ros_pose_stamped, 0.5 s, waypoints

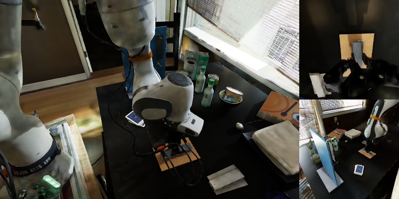R 418 -118 35, 0 0 -100, 23 97 0, 31. Camera 160 -400 626, 37 66 -65, 86 -51 -2
pose: {position: {x: 0.4177, y: -0.1185, z: 0.0349}, orientation: {x: -0.116, y: -0.993, z: 0.002, w: 0.000}}
gripper: {position: 0.0305}

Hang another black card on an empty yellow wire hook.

pose: {position: {x: 0.4188, y: -0.1009, z: 0.0749}, orientation: {x: -0.158, y: -0.985, z: -0.049, w: 0.043}}
gripper: {position: 0.0000}
